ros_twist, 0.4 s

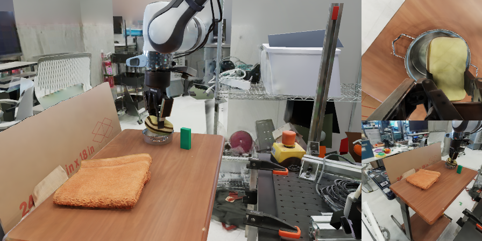R 647 -162 61, 2 5 -100, -74 67 2, 41. Camera 336 707 363, 25 -92 -30, -97 -26 0

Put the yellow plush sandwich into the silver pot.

twist: {linear: {x: -0.001, y: 0.001, z: -0.018}, angular: {x: 0.00, y: 0.00, z: 0.00}}
gripper: {position: 0.001}
